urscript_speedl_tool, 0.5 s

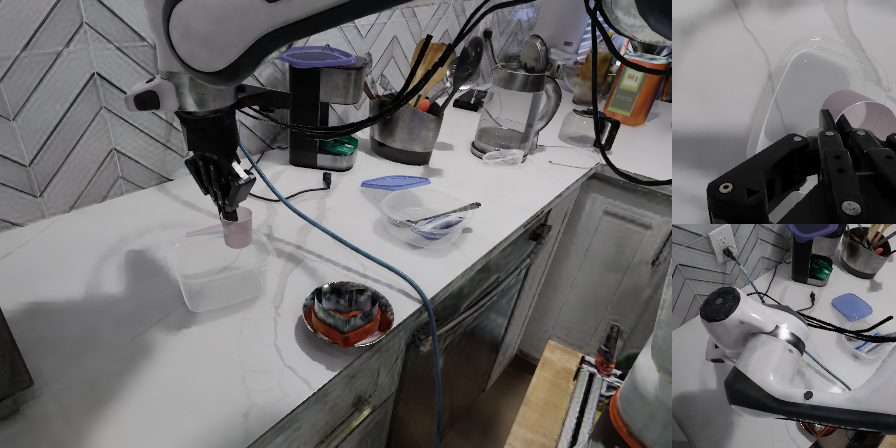R -141 342 556, 10 99 2, 76 -6 -64, 5. Camera 470, 3 53 85, 100 -5 0

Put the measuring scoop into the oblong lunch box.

speedl(in_tool([0.000, 0.001, 0.000, 0.00, 0.00, 0.00]), a=5)
rq_move(255)
